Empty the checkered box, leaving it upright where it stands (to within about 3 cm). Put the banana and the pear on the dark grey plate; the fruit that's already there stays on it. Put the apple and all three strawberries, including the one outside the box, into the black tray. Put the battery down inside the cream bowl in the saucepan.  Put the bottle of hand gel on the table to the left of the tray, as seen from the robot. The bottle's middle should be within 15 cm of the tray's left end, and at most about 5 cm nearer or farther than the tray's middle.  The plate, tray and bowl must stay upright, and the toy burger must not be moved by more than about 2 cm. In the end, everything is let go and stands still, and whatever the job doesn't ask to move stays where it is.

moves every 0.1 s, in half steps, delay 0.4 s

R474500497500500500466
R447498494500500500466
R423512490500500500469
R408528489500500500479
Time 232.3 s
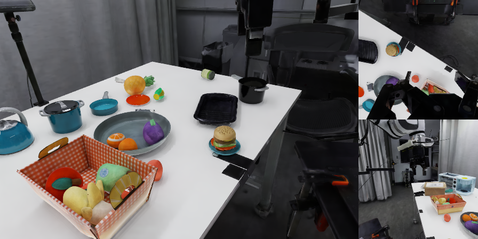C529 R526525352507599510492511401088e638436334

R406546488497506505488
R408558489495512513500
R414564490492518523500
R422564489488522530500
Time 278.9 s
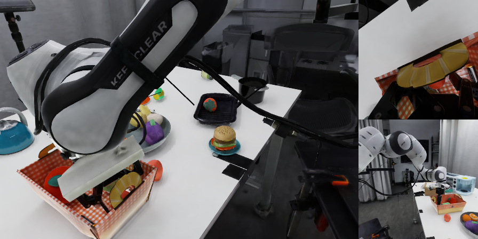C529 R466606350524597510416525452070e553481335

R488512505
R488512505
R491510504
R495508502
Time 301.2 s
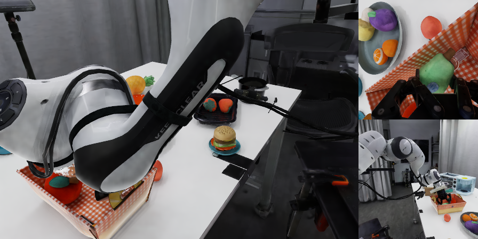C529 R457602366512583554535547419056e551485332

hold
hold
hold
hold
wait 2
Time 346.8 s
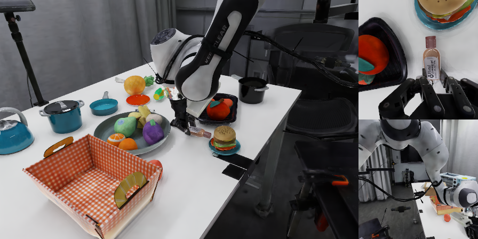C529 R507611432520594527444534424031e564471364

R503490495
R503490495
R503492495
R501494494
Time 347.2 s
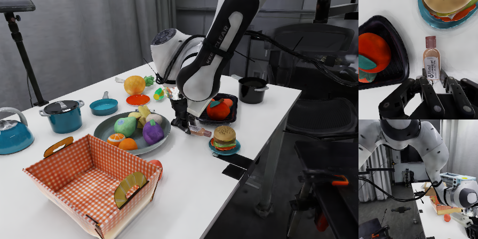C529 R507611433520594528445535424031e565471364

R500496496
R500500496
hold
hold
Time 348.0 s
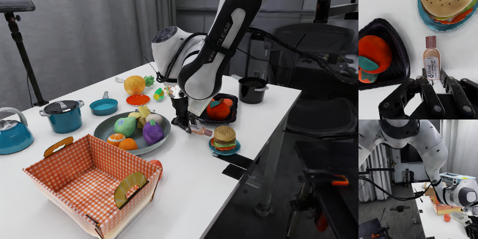C529 R507610433520594528444535424031e565470364

R499500502500500500537
R499500502500500500537
R499500502500500500537
R499500502500500500528
R499500502500500500519
R499500502500500500511
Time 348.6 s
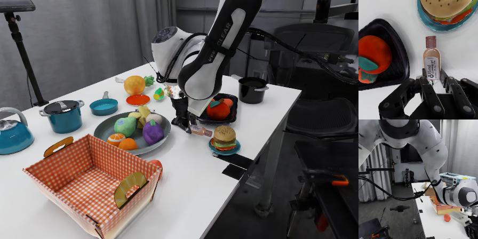C529 R507610432520594528444535424035e565470364

hold
hold
hold
hold
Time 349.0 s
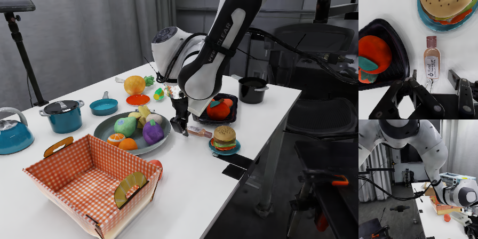C529 R507610432520594528444535424067e565470364

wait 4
R494488490
R487474477
R481454455498496499500
R476436435496492498500
R474424418492478498500
R477418408488464498500
R478422403486452497500
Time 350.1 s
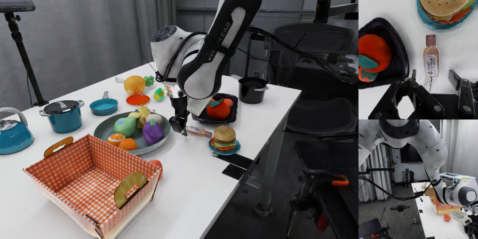C529 R505608432519594529445534424068e566468362

R479426404484448496500
R476440407484448496500
R472450409484448496500
R485468432486460497500
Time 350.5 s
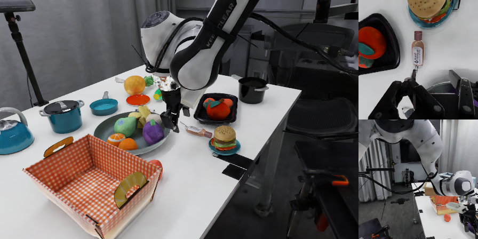C529 R498599422515595528453532418068e569464359

R481478435486462497500
R475482434484460496500
R483488447486470497500
R472488439486468497500
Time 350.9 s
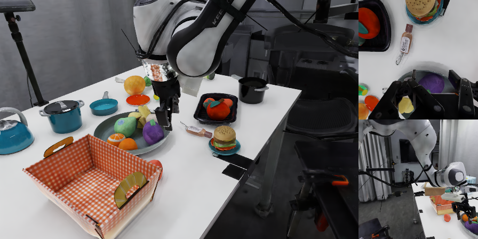C529 R491589409507596526477526406068e574457356

R463488434483462498500
R451488423481456497500
R443488416480454498500
R439488416480454498500
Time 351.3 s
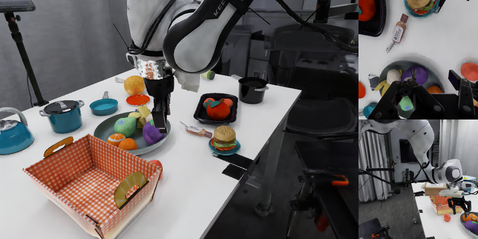C529 R486587402504597523494523403068e575456355

R438492418481452497500
R437496420481452497500
R434500421480452496500
R431502421479452497500
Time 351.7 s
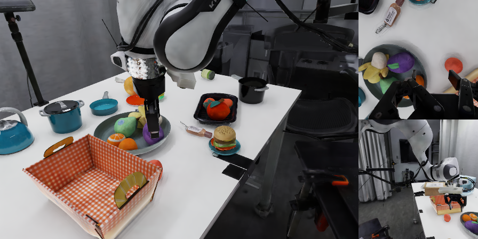C529 R480585392499598518513518403068e575456354

R430504420479452497500
R430510419479452497500
R431516417479452497500
R435526414479452497500
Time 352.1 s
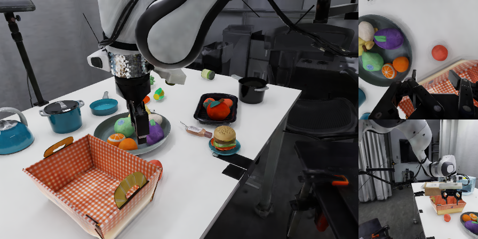C529 R471582381496599512536513408068e574457354

R439534412479452497500
R445546413479452497500
R449554413479452497500
R459558421480464498500
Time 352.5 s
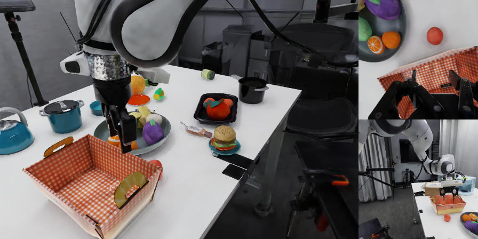C529 R462582370494600505558507419068e570461355

R465556431483478498500
R473552442488486498500
R479536459489492499500
R482530463492494498500
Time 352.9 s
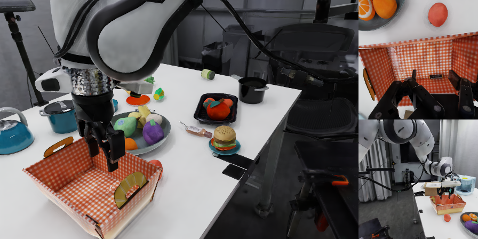C529 R455587358495600498575502434068e565467356

R484526466494496499500
R484526466494498499500
R487526470494498499500
R488526473
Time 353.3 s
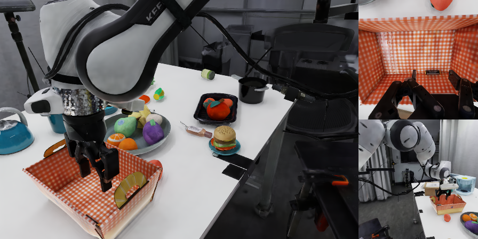C529 R452593351496600494580500439068e560473356

R488524475
R488524475
R487524474
R486520479
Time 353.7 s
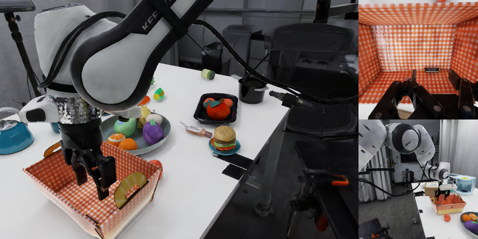C529 R451595348496600493580499441068e559475355

R489516483
R491512488
R491512491
R491510491
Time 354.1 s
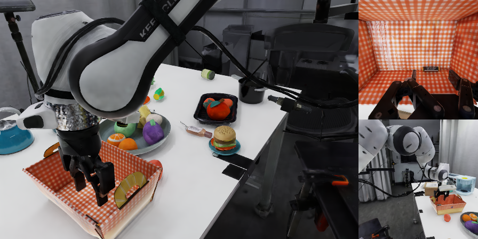C529 R450597345497600492581498441068e558476354

R491510491
R493510492
R495508493
R497504494
hold
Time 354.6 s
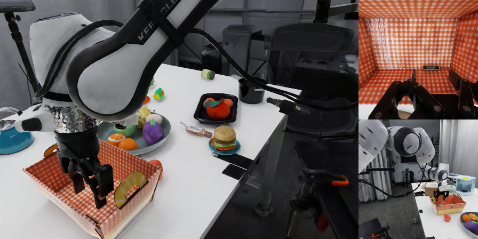C529 R450598345497600492581498441068e557477354

hold
hold
hold
hold
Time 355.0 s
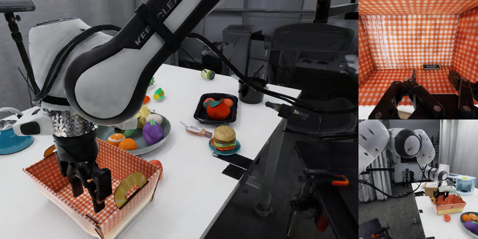C529 R449599344496599491580497441068e557478354

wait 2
R504504497501500498500
R506510497503500495500
R507514495506500494500
R507514495504502493500
R506518494504502493500
R505520498505502491500
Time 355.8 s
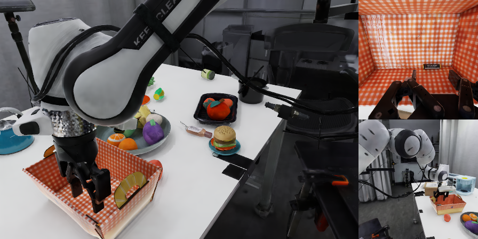C529 R449599343496600491580497440068e556479353

R506520501505502491500
R504522500504502493500
R504522500504502493500
R504520502503502495500
